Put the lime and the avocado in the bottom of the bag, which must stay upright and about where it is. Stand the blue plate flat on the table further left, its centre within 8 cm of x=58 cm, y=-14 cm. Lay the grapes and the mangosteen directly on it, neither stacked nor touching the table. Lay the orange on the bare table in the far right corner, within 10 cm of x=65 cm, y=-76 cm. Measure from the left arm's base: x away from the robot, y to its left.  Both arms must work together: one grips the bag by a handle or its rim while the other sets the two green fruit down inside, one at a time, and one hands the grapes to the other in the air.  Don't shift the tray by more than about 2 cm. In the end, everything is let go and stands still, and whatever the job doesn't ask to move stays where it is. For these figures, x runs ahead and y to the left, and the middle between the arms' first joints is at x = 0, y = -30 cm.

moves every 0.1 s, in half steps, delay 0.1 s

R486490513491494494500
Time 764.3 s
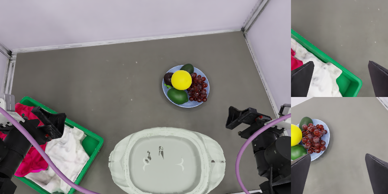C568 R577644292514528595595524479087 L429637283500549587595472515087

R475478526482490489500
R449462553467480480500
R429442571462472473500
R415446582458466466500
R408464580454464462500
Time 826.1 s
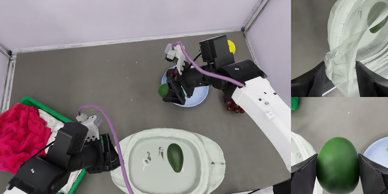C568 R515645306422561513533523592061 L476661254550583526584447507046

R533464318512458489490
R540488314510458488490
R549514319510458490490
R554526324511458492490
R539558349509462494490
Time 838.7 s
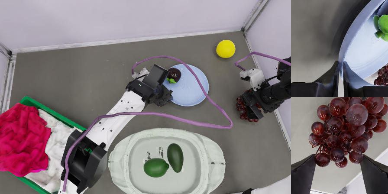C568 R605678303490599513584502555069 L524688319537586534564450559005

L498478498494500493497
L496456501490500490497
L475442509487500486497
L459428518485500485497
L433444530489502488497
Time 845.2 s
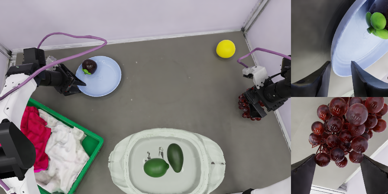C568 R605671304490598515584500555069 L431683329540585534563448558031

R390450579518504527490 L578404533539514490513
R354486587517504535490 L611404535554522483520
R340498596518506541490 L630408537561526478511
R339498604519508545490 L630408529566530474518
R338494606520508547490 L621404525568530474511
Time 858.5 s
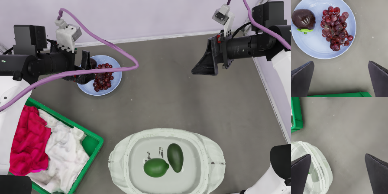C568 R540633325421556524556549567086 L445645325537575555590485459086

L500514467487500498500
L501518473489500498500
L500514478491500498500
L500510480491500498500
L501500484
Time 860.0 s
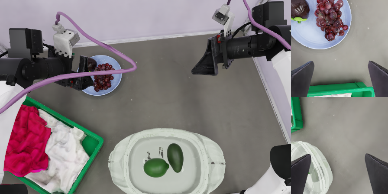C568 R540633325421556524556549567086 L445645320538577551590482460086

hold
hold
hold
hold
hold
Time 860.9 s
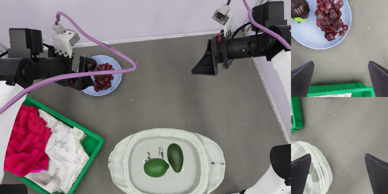C568 R540633325421556524556549567086 L445645320538577551590482460086

done
